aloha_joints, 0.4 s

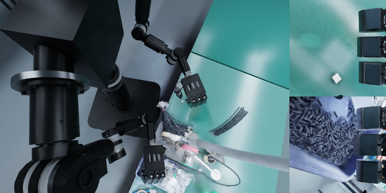R joints 110 -93 -105 -20 93 -114 -67, 333 -448 24, -19 -28 -94, 36 87 -33, 27, tips -110 -70 127, -99 -99 125, -75 -117 125, -52 -136 119. L joints -88 -95 -101 75 -81 -48 -64, 458 -1 71, 0 12 -99, 92 -38 -5, 29, tips -112 68 129, -100 102 127, -77 121 127, -53 138 119. Torso joints 43. Base. Camera 251 -313 920, -6 31 -95, 98 19 0
[-1.528, -1.666, -1.759, 1.309, -1.418, -0.833, -1.126, 0.25, -0.112, 0.068, 0.129, -0.100, 0.102, 0.127, -0.077, 0.121, 0.127, -0.053, 0.138, 0.119, 1.921, -1.622, -1.841, -0.348, 1.615, -1.982, -1.161, 0.24, -0.110, -0.070, 0.127, -0.099, -0.099, 0.125, -0.075, -0.117, 0.125, -0.052, -0.136, 0.119, 0.043, 0.000, 0.000, 0.000]

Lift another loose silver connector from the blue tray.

[-1.528, -1.666, -1.759, 1.309, -1.418, -0.833, -1.126, 0.25, -0.113, 0.068, 0.129, -0.100, 0.102, 0.127, -0.077, 0.121, 0.127, -0.053, 0.138, 0.119, 1.640, -1.456, -1.992, -0.742, 1.498, -1.740, -1.235, 0.23, -0.110, -0.070, 0.127, -0.099, -0.099, 0.124, -0.075, -0.117, 0.125, -0.053, -0.136, 0.119, 0.043, 0.000, 0.000, -0.001]
